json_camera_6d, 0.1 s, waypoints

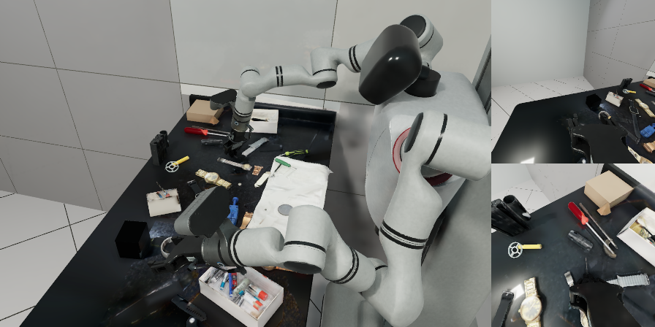R -45 -36 1347, -19 62 76, 76 -40 51, 6. L -152 172 743, -72 19 67, 50 -53 69, 63. Camera 804, -1 -79 -61
{"right": {"position": [-0.045, -0.036, 1.347], "rotation": [-0.622, -0.675, 0.397, 0.760, -0.400, 0.511], "gripper": 0.006}, "left": {"position": [-0.152, 0.172, 0.743], "rotation": [-0.487, -0.827, -0.280, 0.500, -0.527, 0.687], "gripper": 0.063}}

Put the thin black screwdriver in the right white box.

{"right": {"position": [-0.045, -0.036, 1.347], "rotation": [-0.618, -0.674, 0.404, 0.765, -0.398, 0.507], "gripper": 0.000}, "left": {"position": [-0.152, 0.172, 0.743], "rotation": [-0.487, -0.827, -0.280, 0.500, -0.527, 0.687], "gripper": 0.063}}
